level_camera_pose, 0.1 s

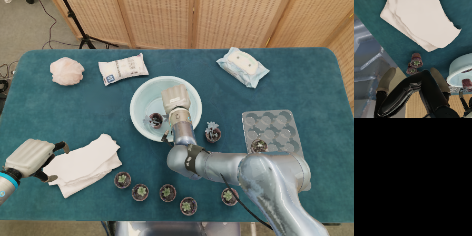R -27 731 318, -25 97 -6, -25 0 97, 51, tips -20 91 124, -36 133 144, -29 81 87, -42 78 75, -55 82 61. L -361 682 131, 50 85 -15, 28 0 96, 67, tips 33 81 127, 49 137 137, 46 76 89, 53 76 66, 69 76 56. Camera 859, -2 93 37, 100 2 0
R493683330475597494475500597051t500500500i500500500m500500500r500500500l500500500 L410670283550585485528500596067t500500500i500500500m500500500r500500500l500500500

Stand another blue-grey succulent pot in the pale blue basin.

R492684330475597494475499597038 L410670283550585485528500596074
